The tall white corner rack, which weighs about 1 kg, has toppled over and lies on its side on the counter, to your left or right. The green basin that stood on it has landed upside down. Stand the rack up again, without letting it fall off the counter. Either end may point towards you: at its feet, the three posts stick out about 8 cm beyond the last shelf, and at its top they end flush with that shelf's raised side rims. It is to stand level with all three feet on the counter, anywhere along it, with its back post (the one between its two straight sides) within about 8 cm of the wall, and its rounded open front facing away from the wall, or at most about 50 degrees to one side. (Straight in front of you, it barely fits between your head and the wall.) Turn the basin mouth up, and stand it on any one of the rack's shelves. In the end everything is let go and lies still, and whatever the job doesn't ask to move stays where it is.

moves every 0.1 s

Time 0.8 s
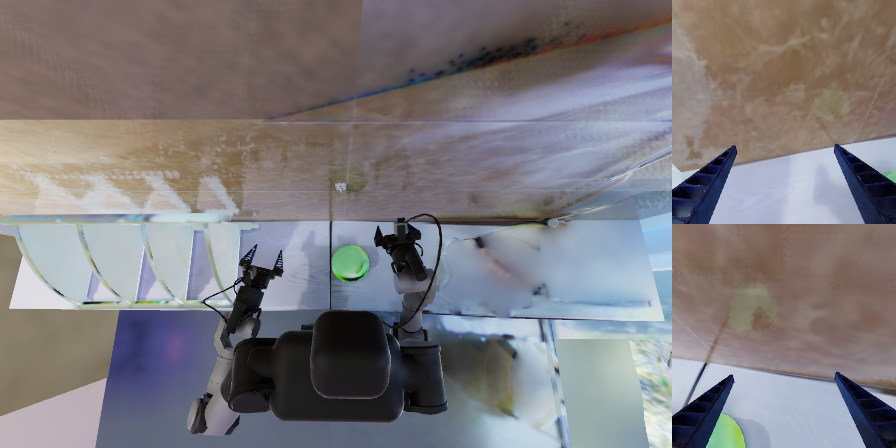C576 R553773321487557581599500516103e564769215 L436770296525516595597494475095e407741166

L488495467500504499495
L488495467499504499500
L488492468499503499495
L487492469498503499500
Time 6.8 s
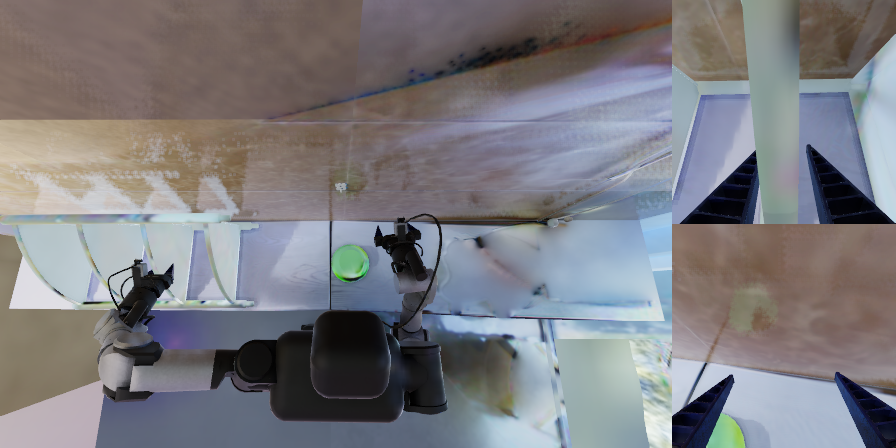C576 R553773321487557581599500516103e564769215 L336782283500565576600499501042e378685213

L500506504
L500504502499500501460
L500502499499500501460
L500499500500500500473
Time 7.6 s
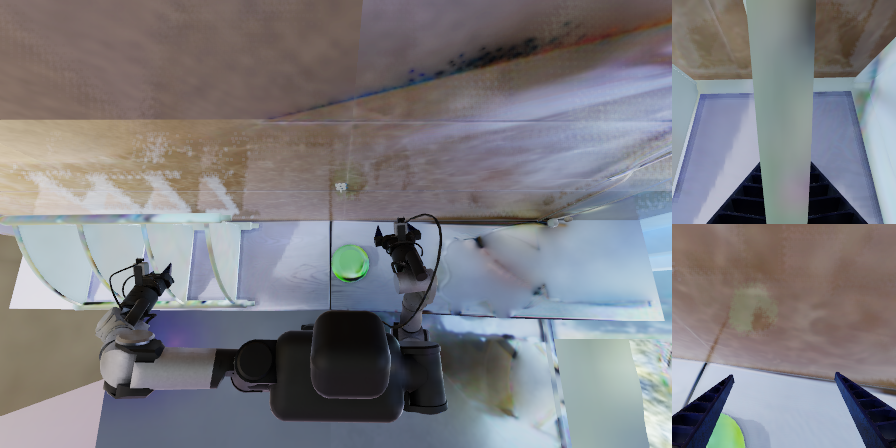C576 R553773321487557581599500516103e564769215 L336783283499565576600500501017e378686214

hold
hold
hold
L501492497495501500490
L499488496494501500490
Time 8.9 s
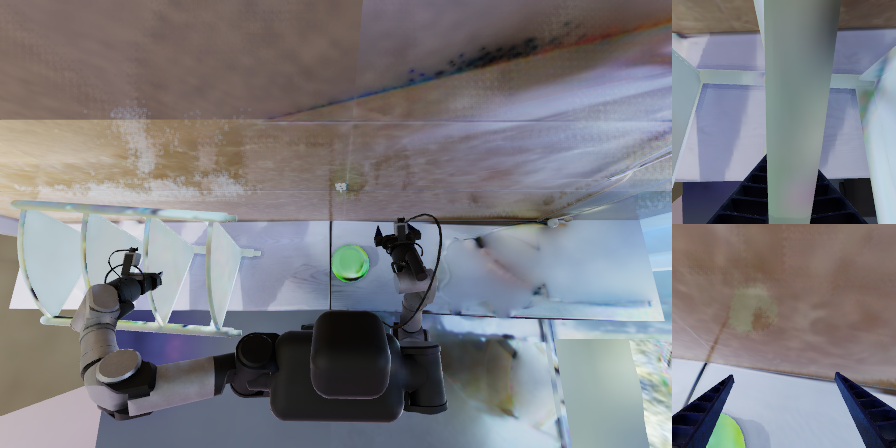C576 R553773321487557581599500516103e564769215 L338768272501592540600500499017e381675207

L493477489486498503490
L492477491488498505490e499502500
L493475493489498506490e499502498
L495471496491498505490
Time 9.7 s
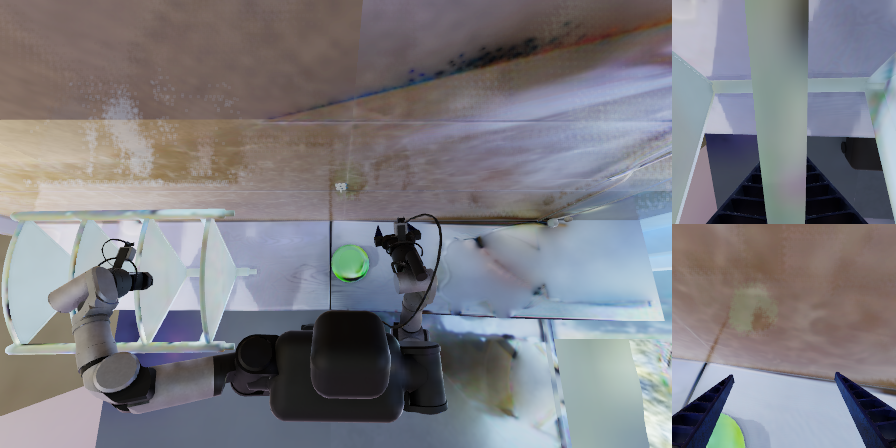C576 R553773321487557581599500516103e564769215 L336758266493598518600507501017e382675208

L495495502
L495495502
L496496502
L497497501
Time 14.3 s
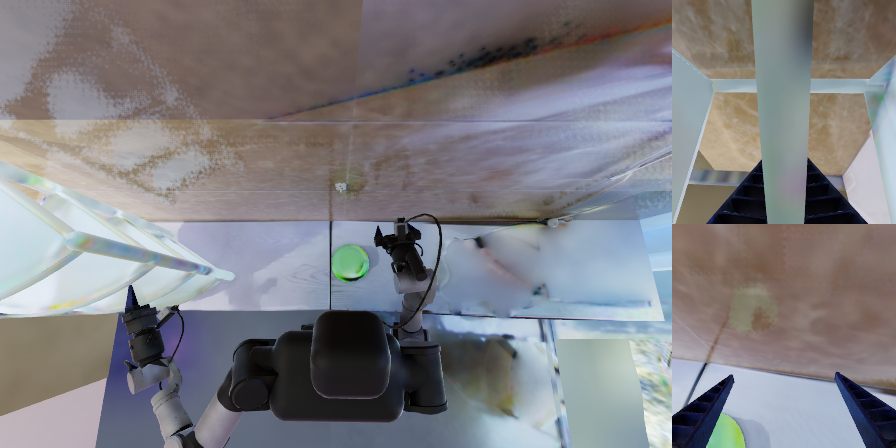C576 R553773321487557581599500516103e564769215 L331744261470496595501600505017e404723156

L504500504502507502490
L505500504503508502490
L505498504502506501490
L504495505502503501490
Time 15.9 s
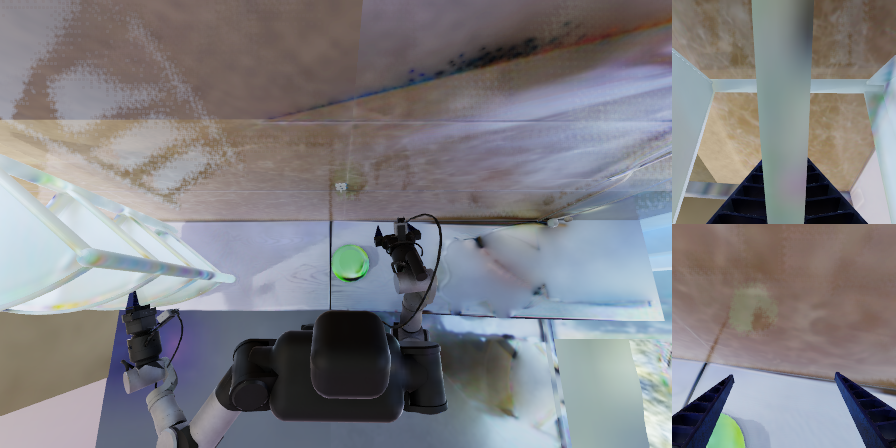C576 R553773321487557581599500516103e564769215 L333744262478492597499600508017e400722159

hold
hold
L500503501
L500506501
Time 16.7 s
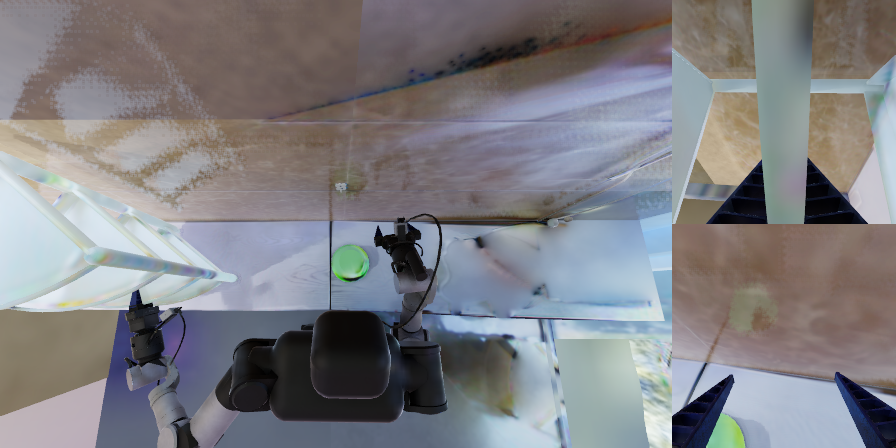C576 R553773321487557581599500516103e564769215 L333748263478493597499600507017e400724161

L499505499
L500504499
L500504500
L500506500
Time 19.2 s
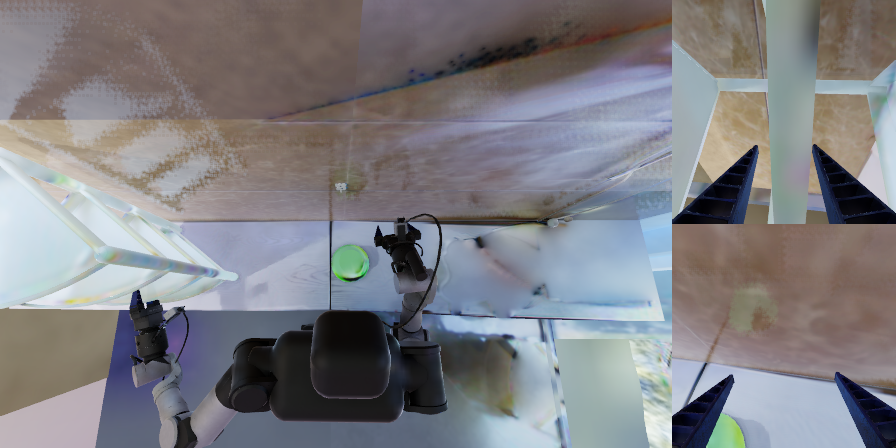C576 R553773321487557581599500516103e564769215 L333752264479490597499599510054e398727163

L499503499
L499502499
hold
hold
L503501486
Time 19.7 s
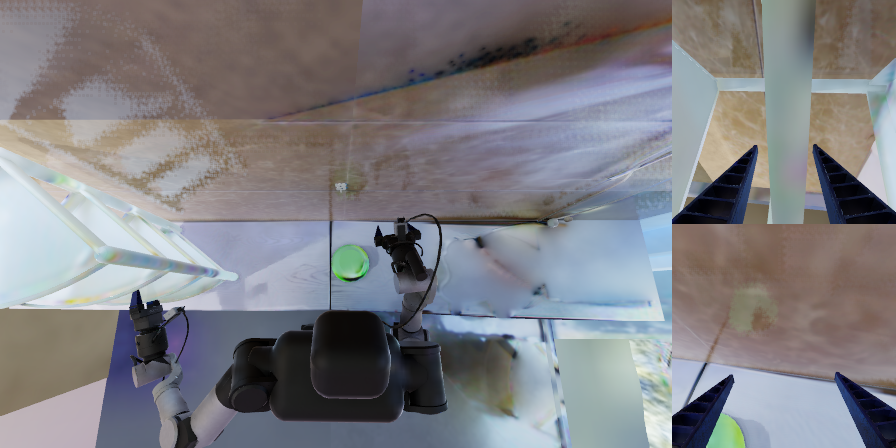C576 R553773321487557581599500516103e564769215 L333752263479490597498599510055e399727163

L506501472
L507501464
L507499465
L507500465
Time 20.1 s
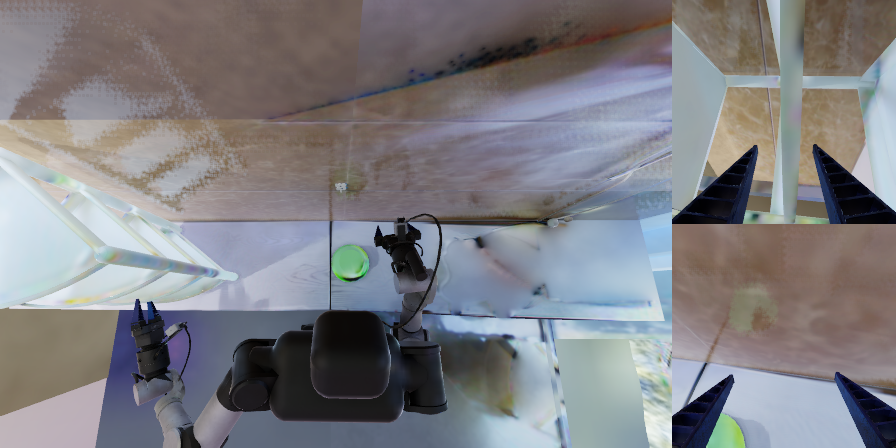C576 R553773321487557581599500516103e564769215 L337753249479490597498599510055e404724157

L507500466e507486489
L514504474498502497500e506484489
L523510483497505494500
L530510494498506492500
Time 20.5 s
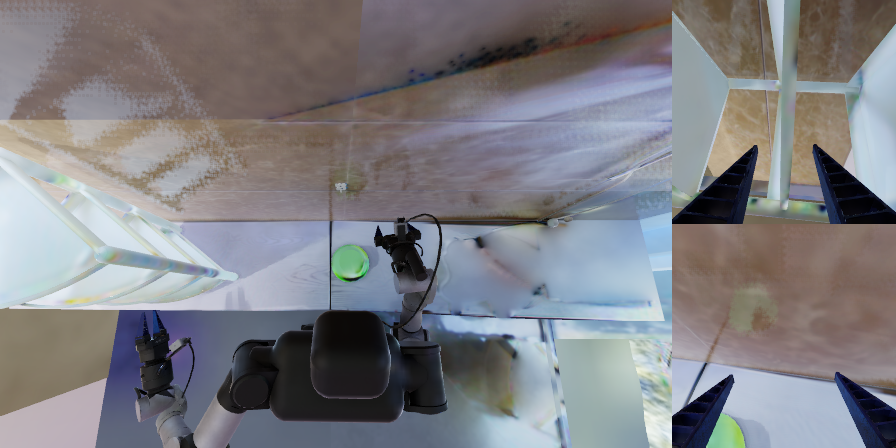C576 R553773321487557581599500516103e564769215 L344755240483493598504600508055e407719153

L532512501497506491500
L534512504497506492500
L533513503497506492500
L533513504497507491500e498485498
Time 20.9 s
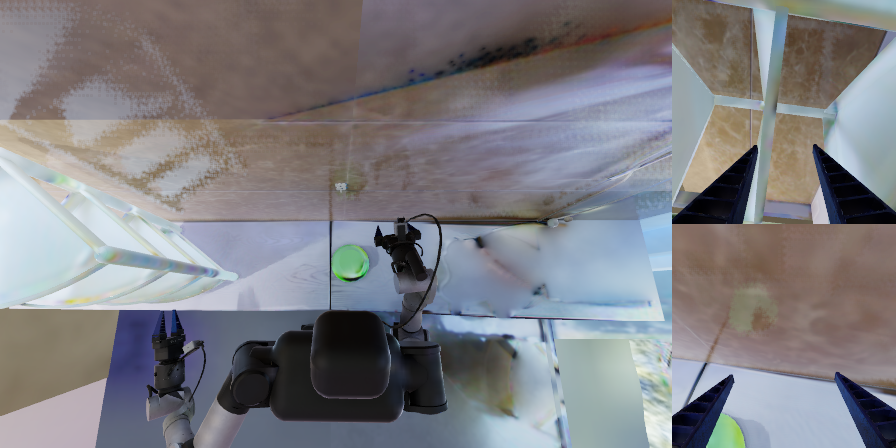C576 R553773321487557581599500516103e564769215 L357760241491499600516599502055e409715150

L533512505496507491500e495484500
L534512506496507491500
L534513506497506491500
L533513507497506492500
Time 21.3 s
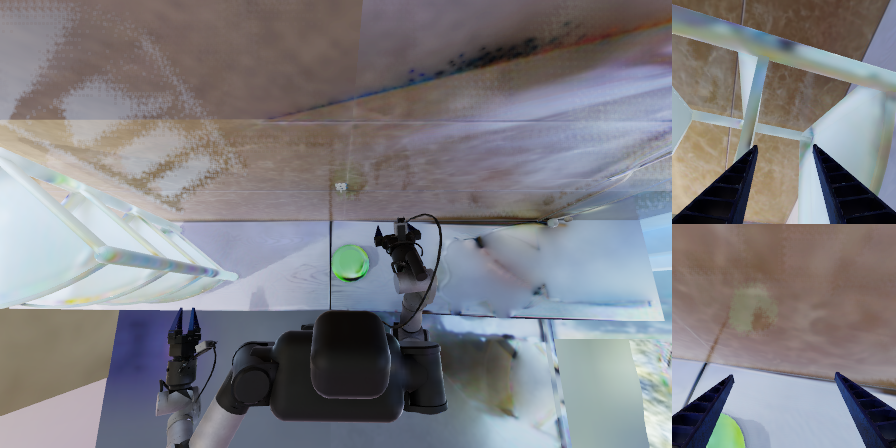C576 R553773321487557581599500516103e564769215 L371765243501505600528596495055e408711150

L533512508497507491500
L532512509497507491500e491492505
L532513509496507492500e490493506
L533513510496506492500
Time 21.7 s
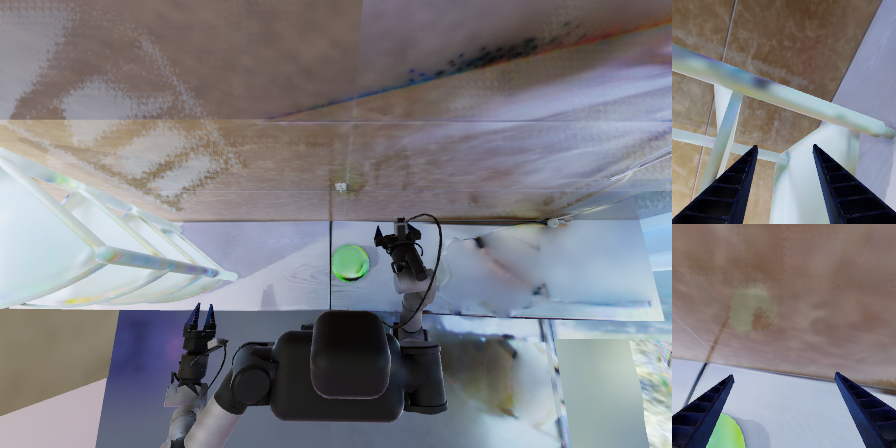C576 R553773321487557581599500516103e564769215 L384771246511509599538591487055e405709151

L532512511496506491500
L532512511497507491500
L532512512497507491500
L532512512497506491500
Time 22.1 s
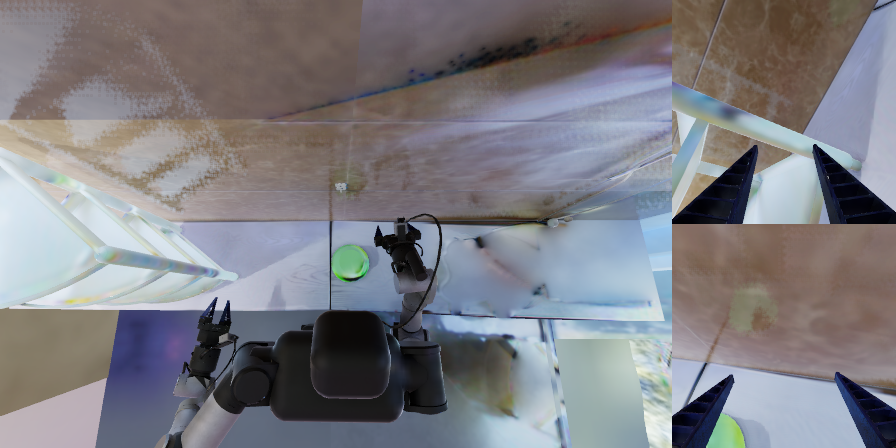C576 R553773321487557581599500516103e564769215 L395776250520513597547586479055e403709153

L532511512497506492500e487501511
L532511512496506492500e485501513
L533511512496507491500
L533510512497507491506
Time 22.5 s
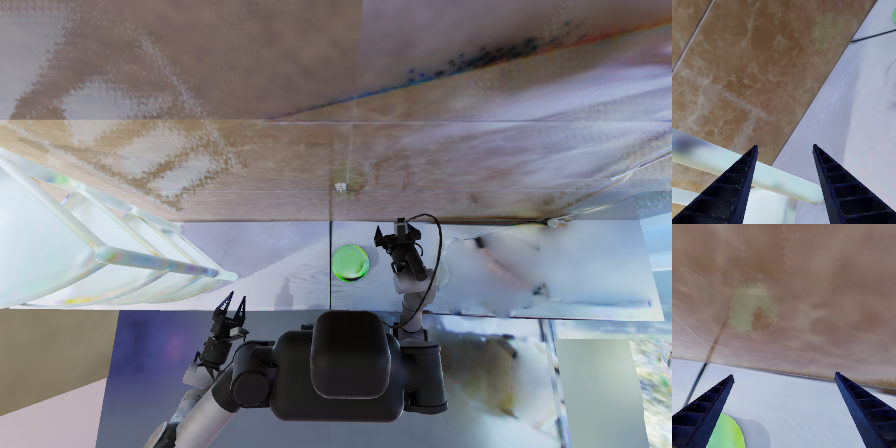C576 R553773321487557581599500516103e564769215 L410781255531515594555577469056e398711158

L532510513497506492506
L532510513496506492509
L533510512496507492506
L533509512496507492508
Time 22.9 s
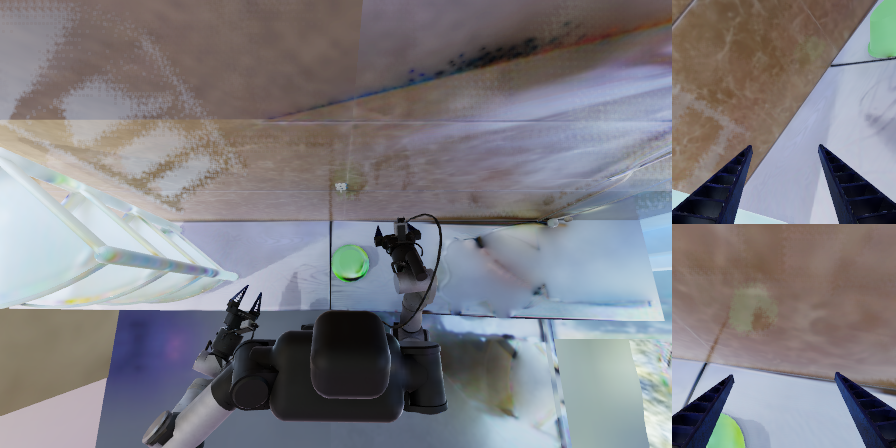C576 R553773321487557581599500516103e564769215 L423786260541517589561568459067e394716163

L532509513496506491506
L533508513496506491509e488512520
L533509512496507492506e488512522
L534508511496507492508
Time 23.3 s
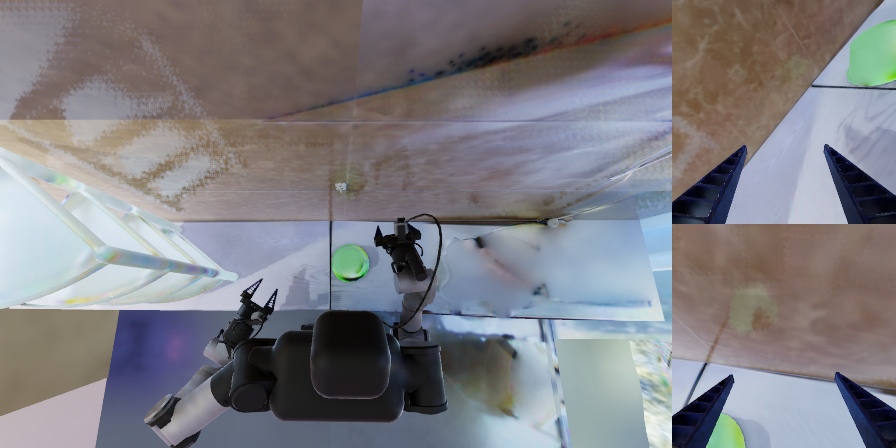C576 R553773321487557581599500516103e564769215 L437790265551517584564558450077e390721170

L533508511496507492506
L533507511495507491509
L532508511495507492506
L532508511495507492508
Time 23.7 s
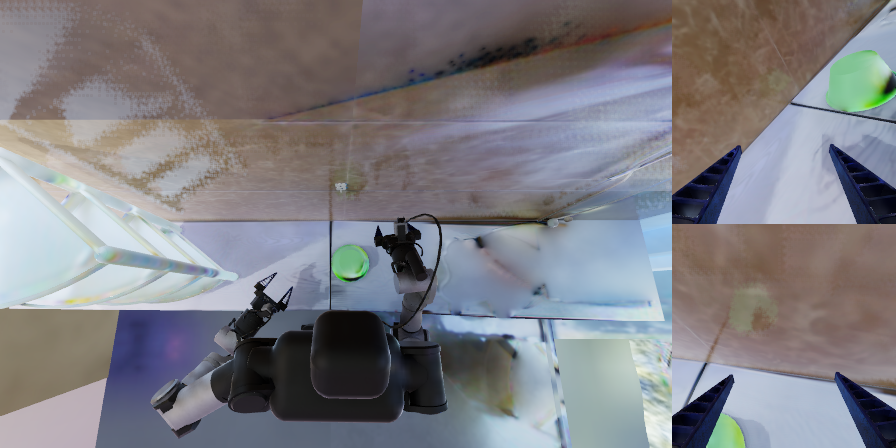C576 R553773321487557581599500516103e564769215 L451793269561515577565545439088e388728178

L532508511495507492506
L533508510495508492509
L533508509495508491507e497517532
L533507509495508491508e498517533
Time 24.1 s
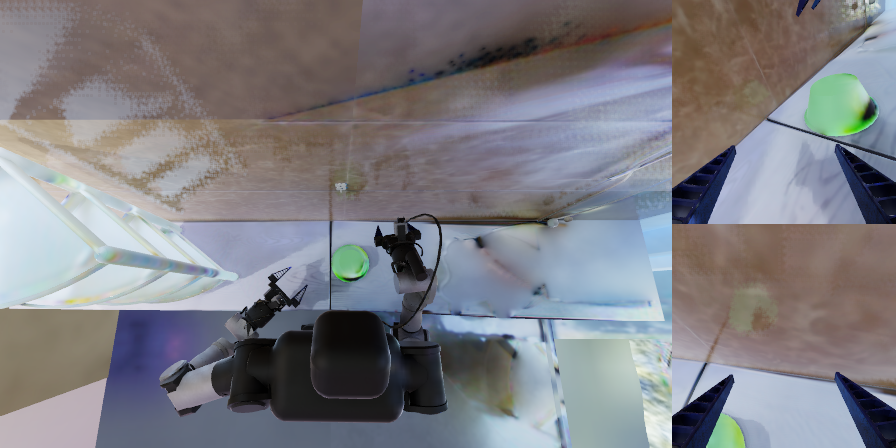C576 R553773321487557581599500516103e564769215 L465797273571513569563532429099e388735189

L533507508494508491505
L533507508494509491500
L534506507494509491500
L519503504497505495500
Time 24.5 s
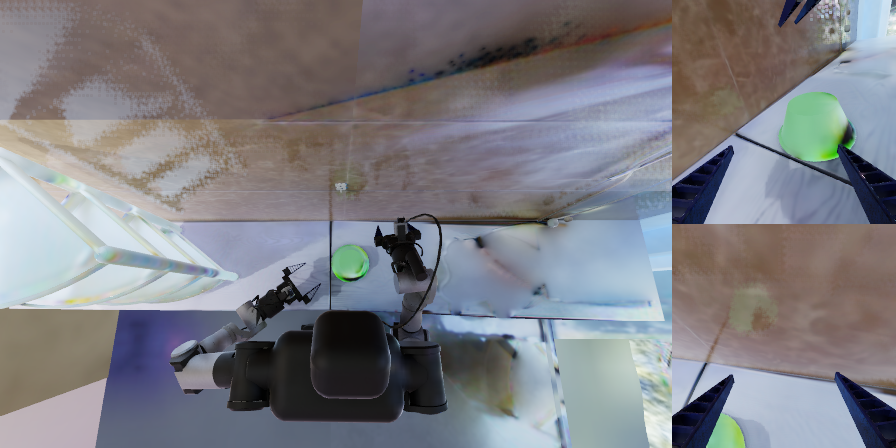C576 R553773321487557581599500516103e564769215 L477799275580509560558518420102e389741200

L517503502498505495500
L520505502496506493500
L521503504496506494500
L512502502498503497500
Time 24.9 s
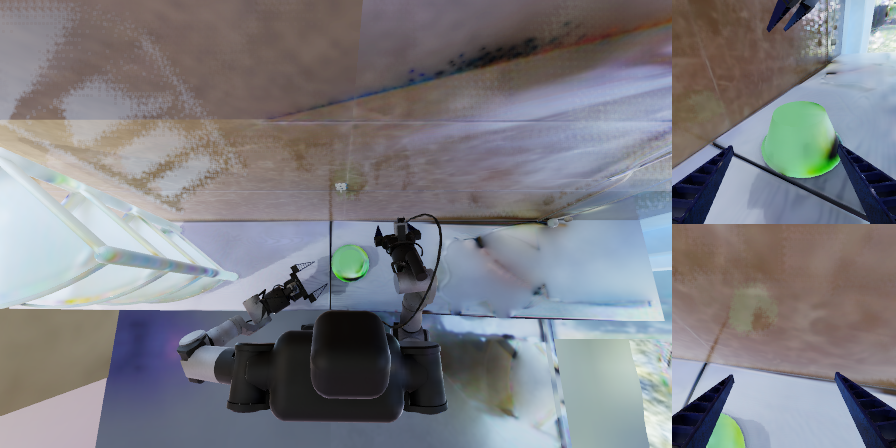C576 R553773321487557581599500516103e564769215 L485800276585505553552509415102e392746208

L510501501499503497500
L511502501498503496500e504503516
L510501502498503497500e503503516
L509502500498503498500
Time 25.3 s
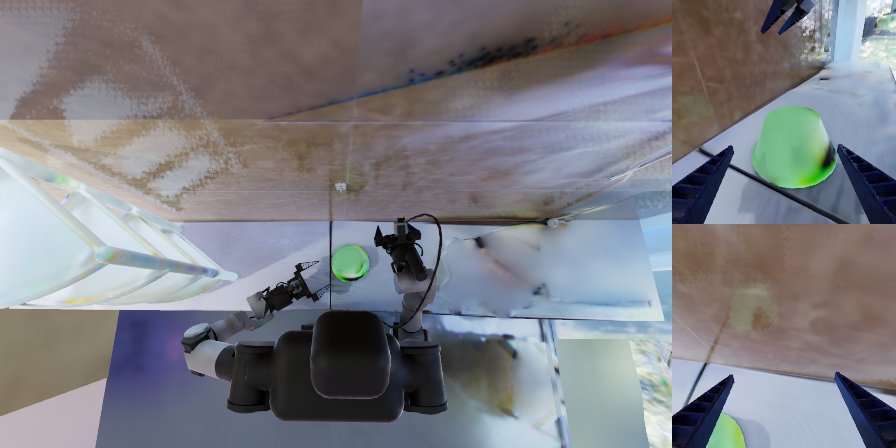C576 R553773321487557581599500516103e564769215 L489801276587503550549505413102e393747213

L508501501498502498500
L507501501498502497500
L507501501499502497500
L507502501499502498500
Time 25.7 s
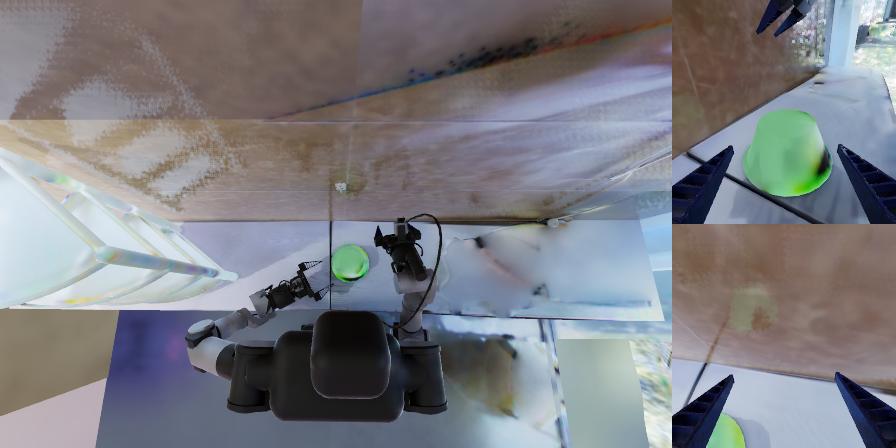C576 R553773321487557581599500516103e564769215 L492801276589500547547501411102e395749215

L504501501
hold
hold
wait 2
L511506506
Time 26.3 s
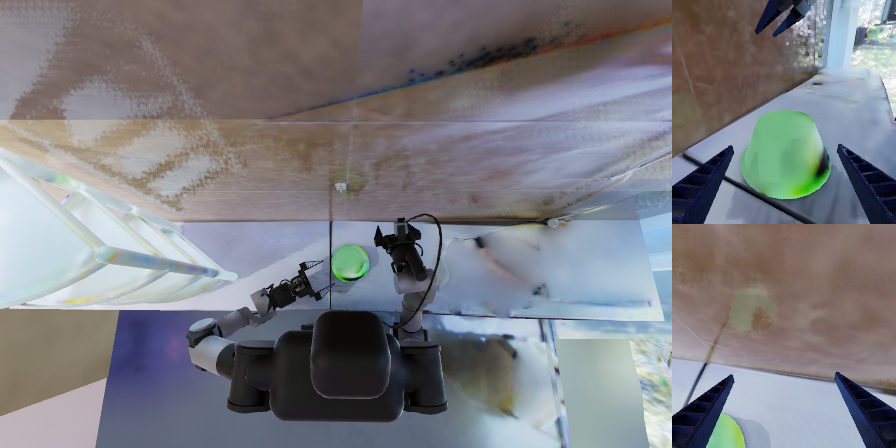C576 R553773321487557581599500516103e564769215 L494802277589500546546500411102e397750217

L522512511
L527514513
L524515513
L514510508
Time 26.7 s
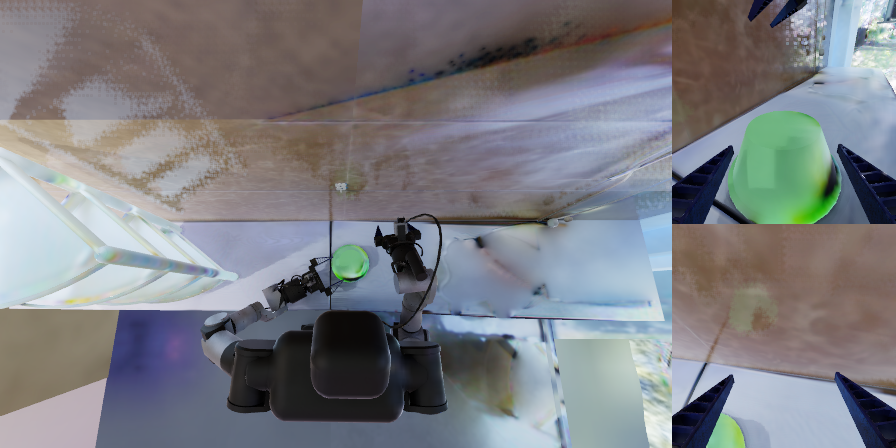C576 R553773321487557581599500516103e564769215 L503806281589499546546500411102e404756220

L512508507
L514507508e512505512
L514504507e511504512
L510503505
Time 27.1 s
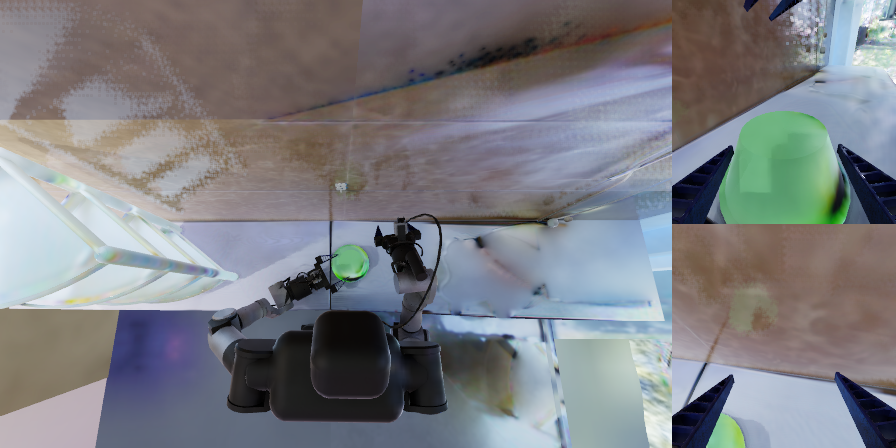C576 R553773321487557581599500516103e564769215 L509809284589500546546500411102e409758224

L509502505
L508502505
L504501503
L504501503
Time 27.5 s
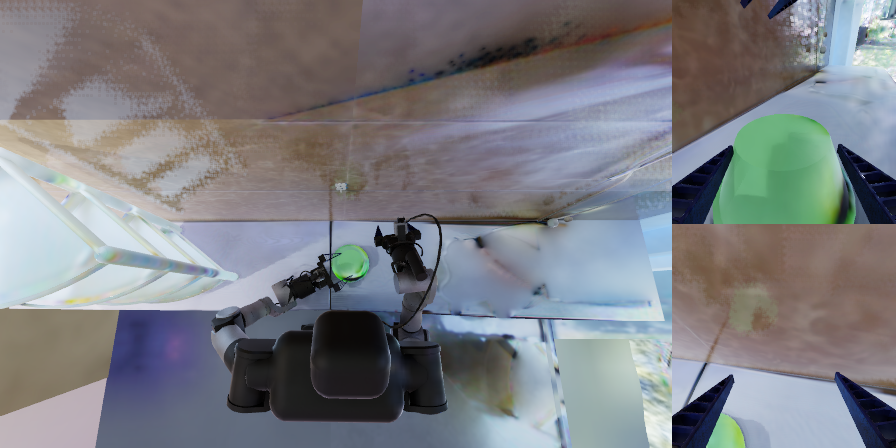C576 R553773321487557581599500516103e564769215 L512810285589500546546500411102e411760226

L505501503
L506501504
L506501504
L504501503
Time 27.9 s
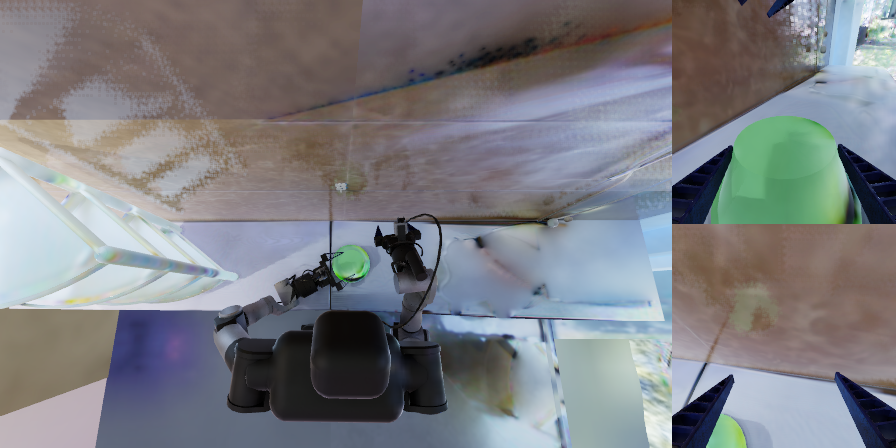C576 R553773321487557581599500516103e564769215 L514810286589500546546500411102e413760226

L501501502500500500460
L500501501500500500460
L500500501500500500460
L500500500500500500460
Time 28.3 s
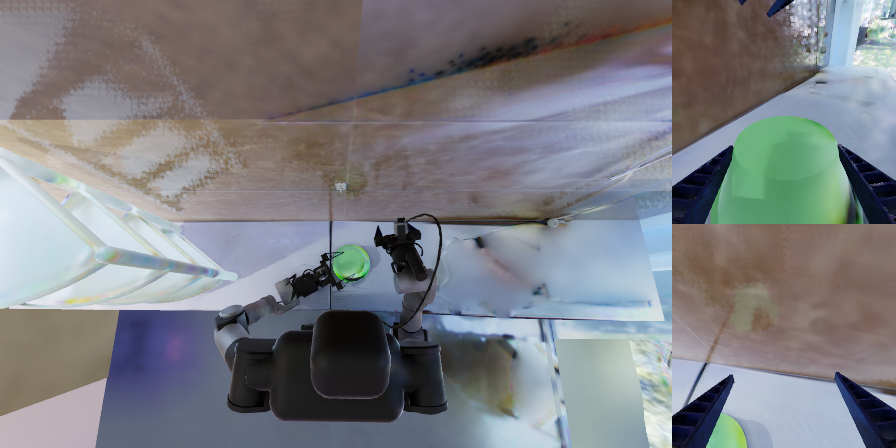C576 R553773321487557581599500516103e564769215 L514810287589500546546500411101e413760227

L500500500500500500460
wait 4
L497489500
L495478499
L490469496
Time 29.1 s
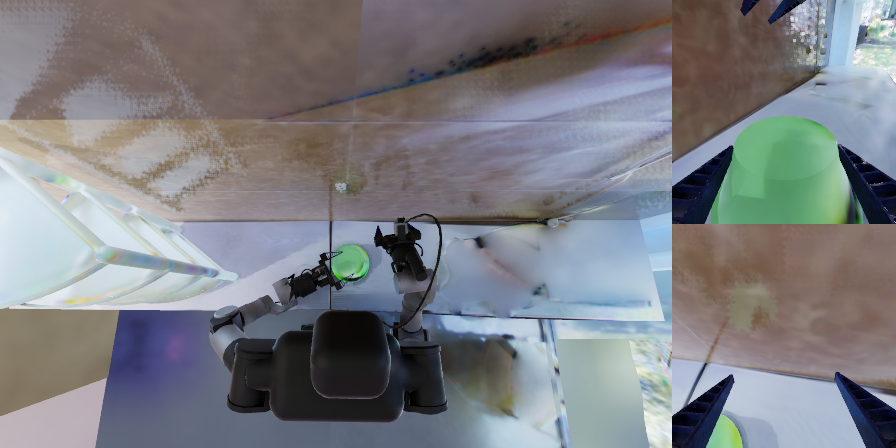C576 R553773321487557581599500516103e564769215 L513806287589500546546500411101e410758226

L486466492
L490479494
L498491498
hold
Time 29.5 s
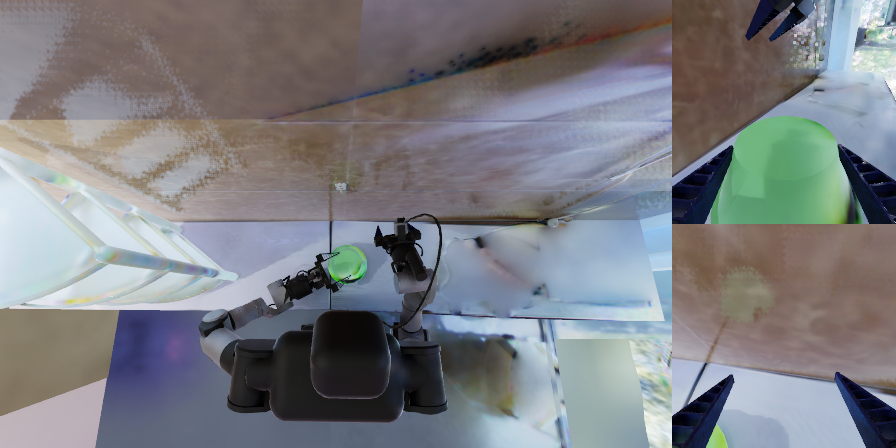C576 R553773321487557581599500516103e564769215 L510798284589500545545500411101e402754223

hold
hold
L486496497504499504490
L472494492507499508490
L467493490508499510490
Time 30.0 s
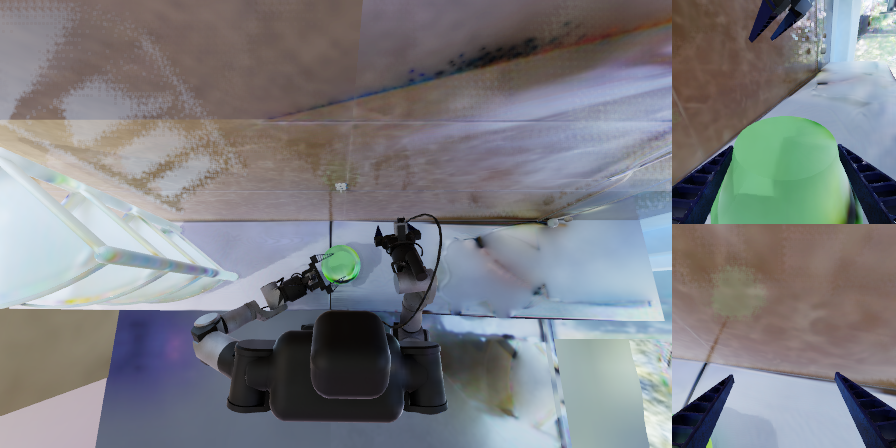C576 R553773321487557581599500516103e564769215 L502797283588504547546510412101e397750219

L469492490509498509490
L469492490509498509490
L468494489508498509490
L468493489508498509490
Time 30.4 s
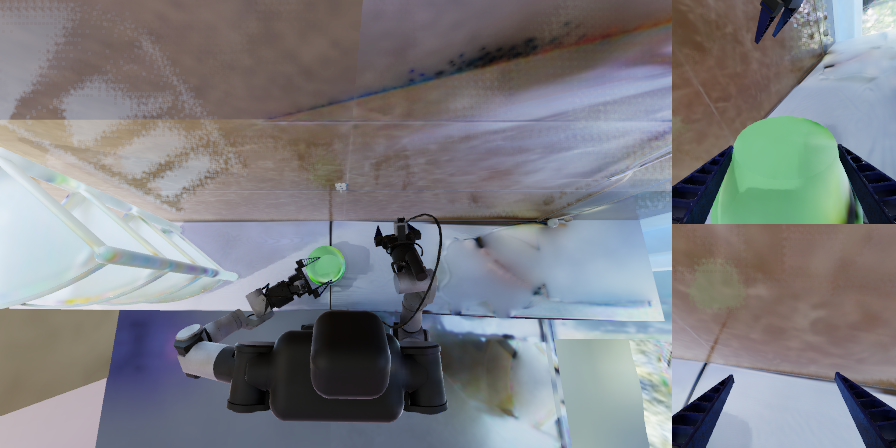C576 R553773321487557581599500516103e564769215 L488794279586510550546528416101e389741211

L468494488508499510490e482474487
L468494489508499510490e484473488
L469495488508499510490
L469495487509498510490
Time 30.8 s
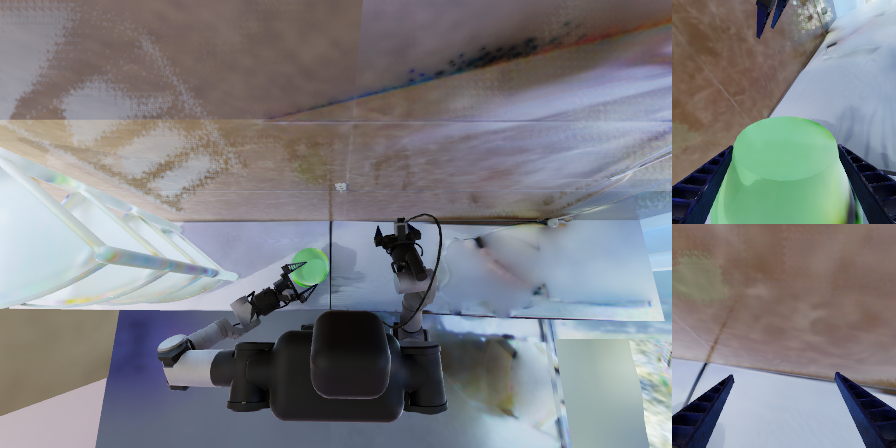C576 R553773321487557581599500516103e564769215 L475792274583516553542545421101e383731205

L469495487509498510490
L469496486508498511490
L469496485508498511490
L470495483508498511490
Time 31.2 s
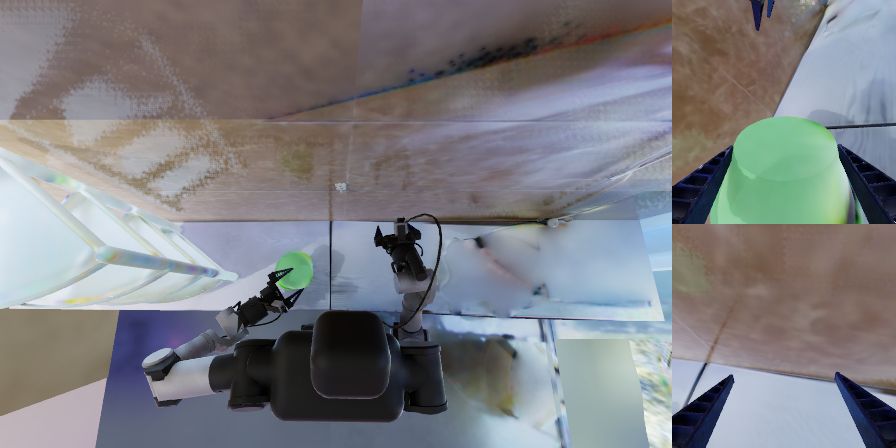C576 R553773321487557581599500516103e564769215 L462791268578522558535562430101e380720197

L470496483508498512490e495472490
L471495482509498512490e496472492
L472495481508498513490
L473495480508498513490
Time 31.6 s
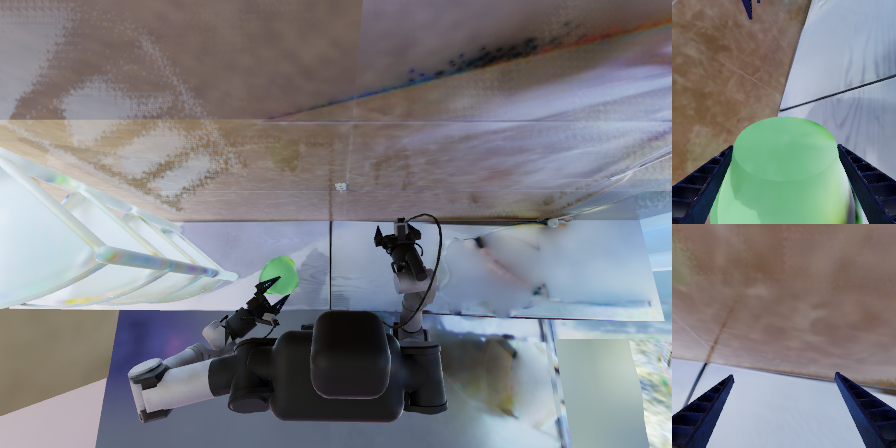C576 R553773321487557581599500516103e564769215 L449789261572528564523577440101e378709193

L473494479509498513490
L473493479508497513490
L474492479507497513490
L475491479508498514490
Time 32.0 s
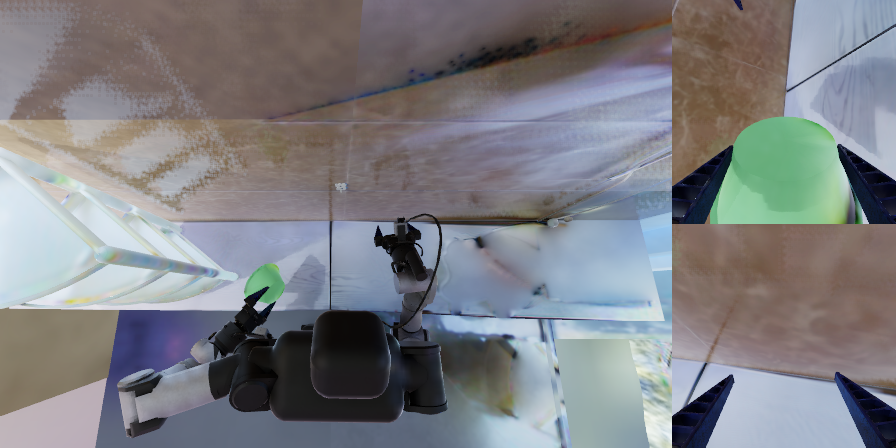C576 R553773321487557581599500516103e564769215 L438785253563533570508587452101e379699189

L474490479508498514490
L474489479507498514490
L475488479506498514490e501479506
L476487480506498514490e501481508
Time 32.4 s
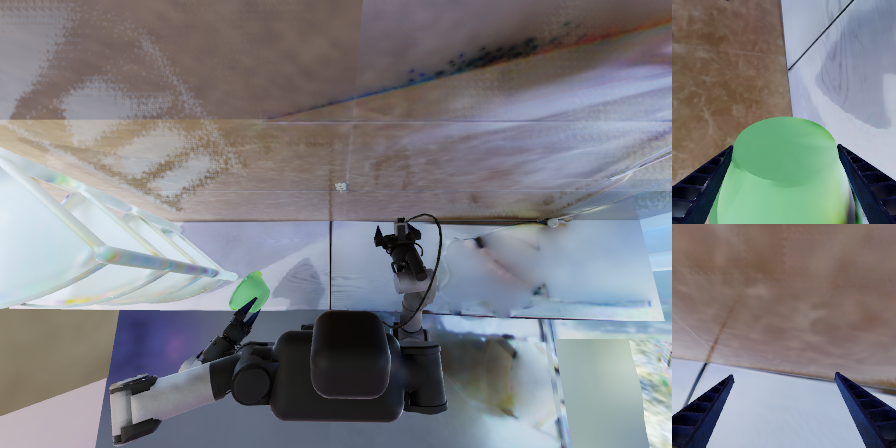C576 R553773321487557581599500516103e564769215 L427780245553537576489592463101e380690189

L476487480506498514490
L475486480506498513490
L475485480506498514490
L475485481505498515490
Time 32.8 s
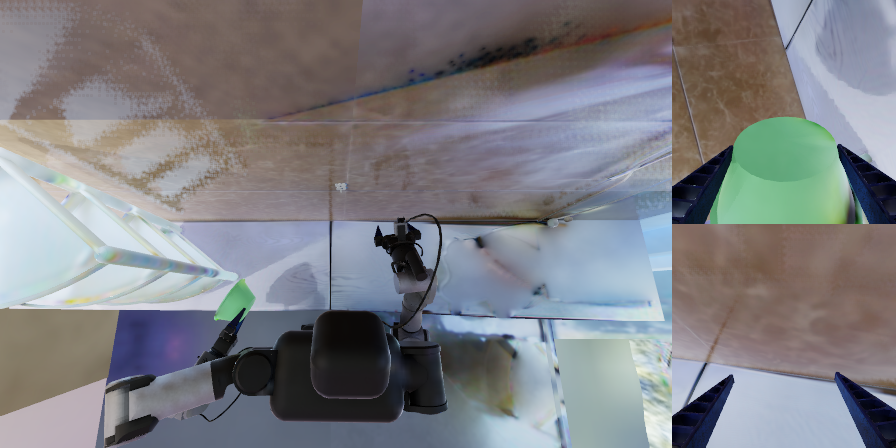C576 R553773321487557581599500516103e564769215 L416774237543539581471592472101e381683189

L475484482505498514490
L475483483505498514490
L474483483505498514490
L474482484504498514490e504489501
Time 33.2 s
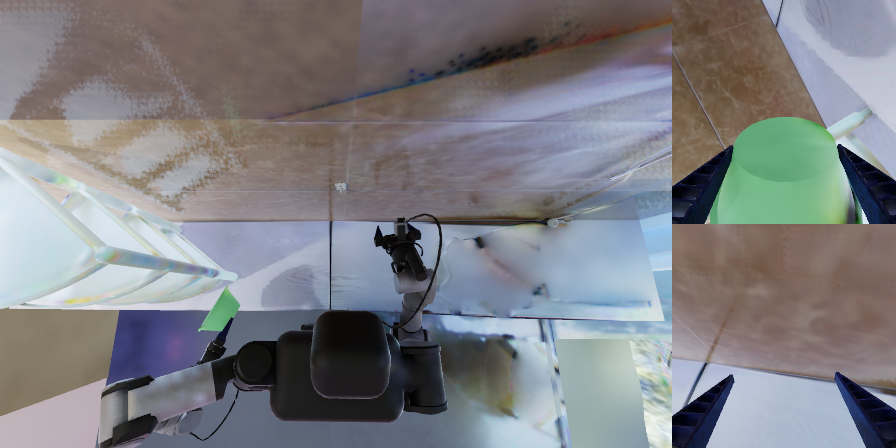C576 R553773321487557581599500516103e564769215 L406766231533540586453586478101e383678189

L474482484504498515490e504489501
L474482485504499515490
L472481486504499515490
L472482488503498515490
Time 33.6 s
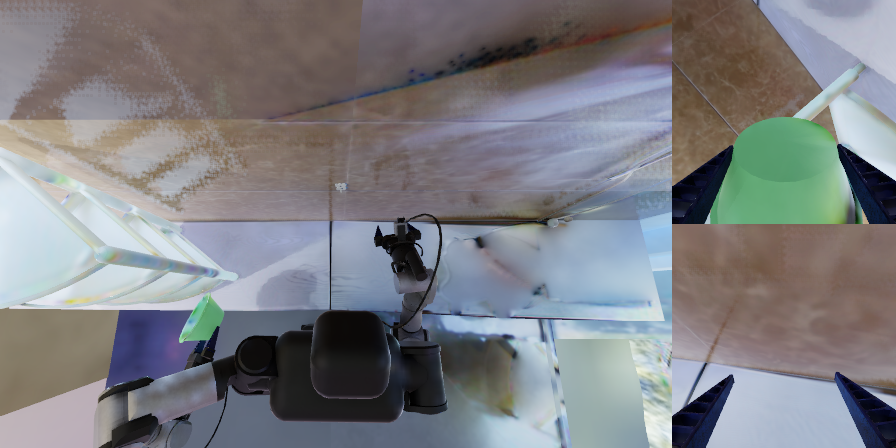C576 R553773321487557581599500516103e564769215 L395758225522540589436575482101e386673187

L472482489503498515490
L471481490503499515490e516483482
L470482491502499516490e518483479
L468483493501499516490
